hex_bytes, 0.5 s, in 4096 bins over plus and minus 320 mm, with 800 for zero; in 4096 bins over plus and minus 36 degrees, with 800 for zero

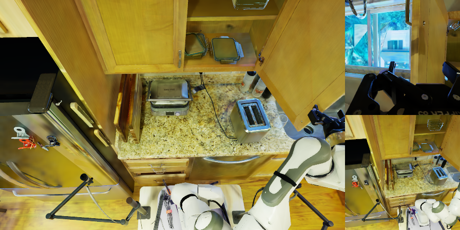R 606 699 439, 25 28 93, -97 0 26, 83. Camera 1414, 0 86 51, 100 0 0

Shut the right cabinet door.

7EC83584D8008137FE000
